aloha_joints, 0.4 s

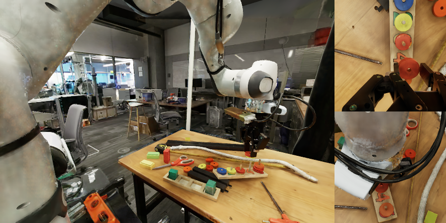R joints -12 41 3 -95 0 133 24, 660 -101 107, -6 5 -100, 55 83 1, 35. Camera 62 -303 398, 63 75 -21, 76 -65 -3
[-0.206, 0.717, 0.052, -1.665, 0.004, 2.330, 0.416, 0.43]

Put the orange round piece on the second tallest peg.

[-0.214, 0.786, 0.052, -1.601, 0.004, 2.340, 0.396, 0.00]
